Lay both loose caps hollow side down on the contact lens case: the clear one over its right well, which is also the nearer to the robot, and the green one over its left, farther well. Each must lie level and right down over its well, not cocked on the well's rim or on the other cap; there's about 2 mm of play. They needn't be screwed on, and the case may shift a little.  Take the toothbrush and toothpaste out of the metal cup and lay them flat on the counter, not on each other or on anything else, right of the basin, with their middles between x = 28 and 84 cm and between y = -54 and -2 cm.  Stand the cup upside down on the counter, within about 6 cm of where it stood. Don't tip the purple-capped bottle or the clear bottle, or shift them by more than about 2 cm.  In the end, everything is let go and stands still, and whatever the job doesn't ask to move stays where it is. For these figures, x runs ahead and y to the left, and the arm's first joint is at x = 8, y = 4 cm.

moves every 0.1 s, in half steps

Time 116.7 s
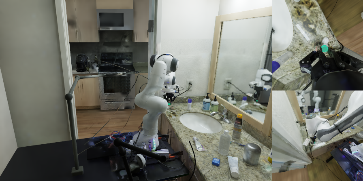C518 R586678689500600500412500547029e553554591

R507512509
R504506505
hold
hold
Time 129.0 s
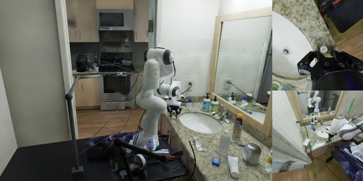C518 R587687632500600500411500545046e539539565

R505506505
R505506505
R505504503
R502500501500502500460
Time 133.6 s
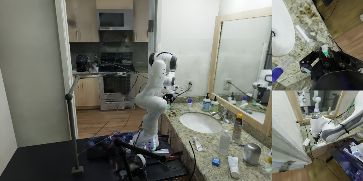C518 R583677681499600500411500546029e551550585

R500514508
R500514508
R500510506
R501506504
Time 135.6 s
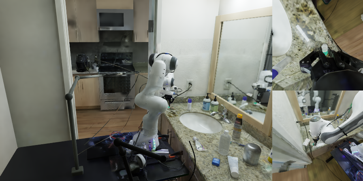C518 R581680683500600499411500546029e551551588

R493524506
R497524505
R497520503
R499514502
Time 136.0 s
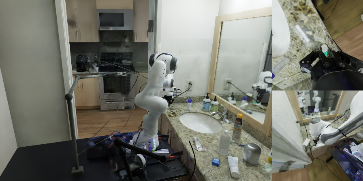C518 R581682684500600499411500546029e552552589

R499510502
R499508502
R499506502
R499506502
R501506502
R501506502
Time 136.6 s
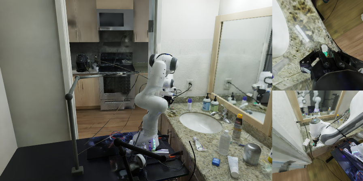C518 R580683684500600499411500546029e552552589

R502504499
hold
hold
hold
hold
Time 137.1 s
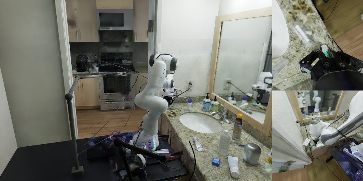C518 R581684684500600499411500547029e552552589

R500498500500500500514
R500498500500500500511
R499502502500500500511
R499506502
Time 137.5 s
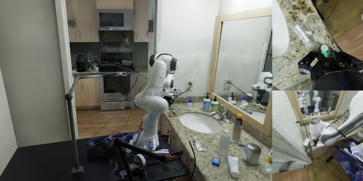C518 R580684684500600499411500546040e552553589

R495508504
R493510504
R493508504
R491506505
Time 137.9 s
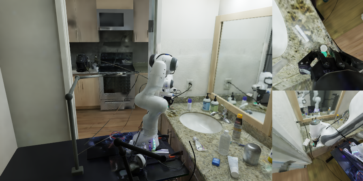C518 R579685684500600499411500546040e552553590

R493504504
R495504505
R497502503
R499502502
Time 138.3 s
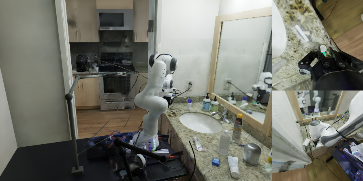C518 R579685685500600500411500546040e551553590

R501492502
R501484502
R502470501
R504456499
R518438503500500500526
R531424508499500502526
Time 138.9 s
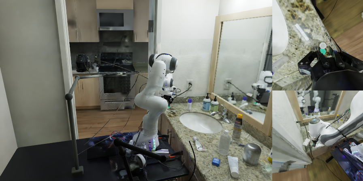C518 R580680687501600501412501547048e551552589

R543414513497500503523
R549412513497498505513
R533436507498498507500
R515462500498496509500
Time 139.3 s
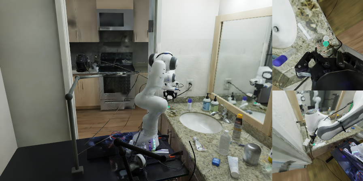C518 R587670690504600501412503548066e551551588

R496484495496496509500
R489492491496496509500
R487494491496496509500
R488494493496496509500
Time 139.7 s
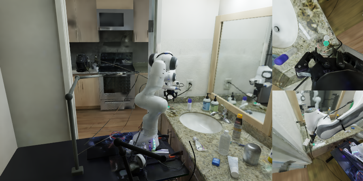C518 R588669690502600500412502547066e551551588

R490494494498498507500
R493494498
R497496497
hold
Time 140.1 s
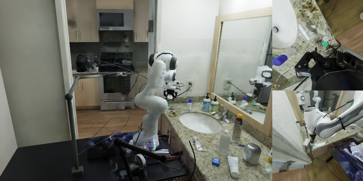C518 R587668689500600499411500546066e551551588

hold
hold
hold
hold
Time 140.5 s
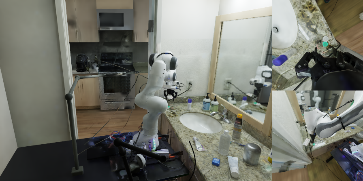C518 R587668689500600499411500546066e551551587

hold
hold
hold
hold
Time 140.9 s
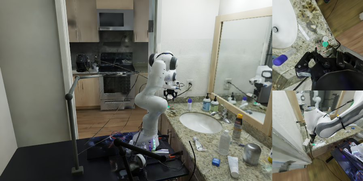C518 R587668689500600500411500546066e551551587

hold
hold
hold
hold
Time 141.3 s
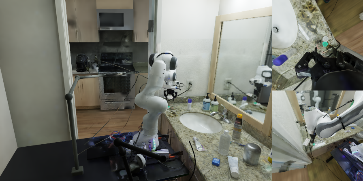C518 R587668689500600500411500546066e551551587

hold
hold
hold
hold
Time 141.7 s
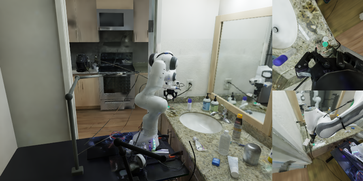C518 R587668689500600499411500546066e551551587

done
